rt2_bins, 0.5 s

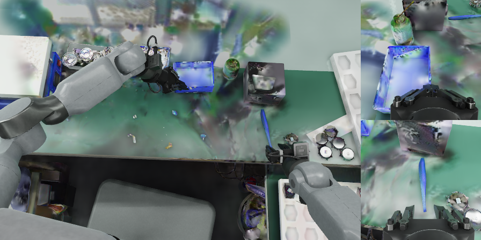R 468 -382 39, 47 18 -87, 35 -94 0, 41. L 606 -52 41, 16 -62 -77, -97 -25 0, 2. Camera 132 -136 1184, 30 7 -95, 23 -97 0

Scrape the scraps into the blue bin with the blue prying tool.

0 155 137 110 127 129 131 190 112 124 154 128 128 128 255
